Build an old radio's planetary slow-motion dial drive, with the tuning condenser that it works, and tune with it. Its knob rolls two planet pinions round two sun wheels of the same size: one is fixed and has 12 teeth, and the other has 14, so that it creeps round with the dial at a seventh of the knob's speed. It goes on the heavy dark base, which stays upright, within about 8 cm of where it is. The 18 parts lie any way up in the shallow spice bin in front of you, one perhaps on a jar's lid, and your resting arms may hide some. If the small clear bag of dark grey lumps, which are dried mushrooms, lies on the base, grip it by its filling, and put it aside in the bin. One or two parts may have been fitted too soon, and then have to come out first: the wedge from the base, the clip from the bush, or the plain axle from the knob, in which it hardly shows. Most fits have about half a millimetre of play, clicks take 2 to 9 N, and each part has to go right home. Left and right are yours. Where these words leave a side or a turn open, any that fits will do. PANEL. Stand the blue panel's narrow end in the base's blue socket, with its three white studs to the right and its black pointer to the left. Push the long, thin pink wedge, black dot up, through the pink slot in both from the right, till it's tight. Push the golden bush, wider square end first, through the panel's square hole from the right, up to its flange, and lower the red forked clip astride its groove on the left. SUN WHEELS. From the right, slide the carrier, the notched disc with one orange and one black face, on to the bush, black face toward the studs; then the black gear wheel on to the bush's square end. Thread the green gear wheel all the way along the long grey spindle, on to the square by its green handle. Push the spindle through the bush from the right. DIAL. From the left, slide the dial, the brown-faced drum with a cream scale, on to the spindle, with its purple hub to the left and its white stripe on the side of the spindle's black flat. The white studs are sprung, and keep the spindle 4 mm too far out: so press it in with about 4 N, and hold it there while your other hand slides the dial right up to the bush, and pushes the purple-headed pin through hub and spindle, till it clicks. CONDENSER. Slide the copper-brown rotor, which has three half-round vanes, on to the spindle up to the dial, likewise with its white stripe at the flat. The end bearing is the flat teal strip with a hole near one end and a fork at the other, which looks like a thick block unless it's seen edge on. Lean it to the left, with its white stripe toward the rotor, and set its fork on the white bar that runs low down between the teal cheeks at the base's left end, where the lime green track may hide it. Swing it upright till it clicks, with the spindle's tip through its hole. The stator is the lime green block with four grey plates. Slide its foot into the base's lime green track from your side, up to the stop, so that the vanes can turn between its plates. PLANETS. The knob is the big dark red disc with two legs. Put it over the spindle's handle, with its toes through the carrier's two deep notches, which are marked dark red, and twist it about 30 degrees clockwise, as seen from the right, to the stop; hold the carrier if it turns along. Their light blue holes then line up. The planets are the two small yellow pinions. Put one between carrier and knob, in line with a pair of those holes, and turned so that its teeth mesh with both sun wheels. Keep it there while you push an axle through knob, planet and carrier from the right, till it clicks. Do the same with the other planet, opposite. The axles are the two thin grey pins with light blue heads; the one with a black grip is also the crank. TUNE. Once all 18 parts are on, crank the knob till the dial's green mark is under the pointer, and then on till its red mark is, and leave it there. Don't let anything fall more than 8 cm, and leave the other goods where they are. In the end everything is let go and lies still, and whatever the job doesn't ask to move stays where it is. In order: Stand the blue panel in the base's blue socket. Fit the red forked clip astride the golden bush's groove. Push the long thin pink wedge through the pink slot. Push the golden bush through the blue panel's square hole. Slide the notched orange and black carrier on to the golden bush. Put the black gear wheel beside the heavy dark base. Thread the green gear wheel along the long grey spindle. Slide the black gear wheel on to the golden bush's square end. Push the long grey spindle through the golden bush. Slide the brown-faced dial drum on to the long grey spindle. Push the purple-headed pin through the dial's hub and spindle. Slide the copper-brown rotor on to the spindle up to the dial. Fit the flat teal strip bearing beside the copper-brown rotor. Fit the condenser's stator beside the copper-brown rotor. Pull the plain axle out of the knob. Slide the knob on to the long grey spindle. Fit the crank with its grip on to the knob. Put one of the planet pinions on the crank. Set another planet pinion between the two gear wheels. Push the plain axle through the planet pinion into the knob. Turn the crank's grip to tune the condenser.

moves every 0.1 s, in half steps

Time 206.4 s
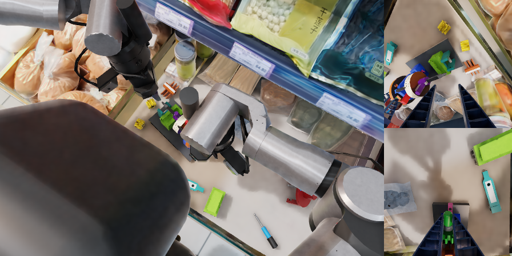C570 R511699309503600506429506429014e557613262 L475688345519598493467513594038e398603341

R500500500496504508490 L498550557509430523500
R503500498 L502566559512430521500e559554506
R503498498500500500514 L507590542507452514500e554572497
R503498498499500498513 L514606524505472507500
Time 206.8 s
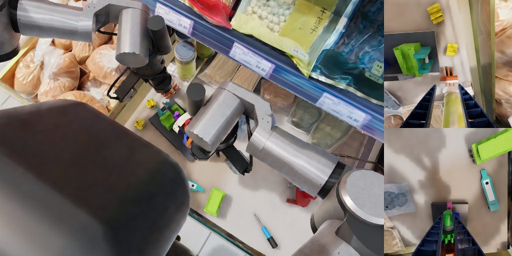C570 R511699309501600506429504430020e558613261 L476703356507600506430501572038e408612342

R502500496497500499510 L507580510502484503500
R505502494 L503548501
R507502495 L501520502
R505502494 L499506498
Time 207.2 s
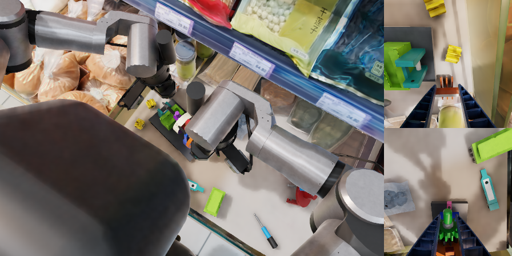C570 R510698309500600505429504430026e558612261 L477712357506600507427500569038e412618340

R505492494
R504484495 Le499512496
R502462499 Le499512496
R501444497 L502502496
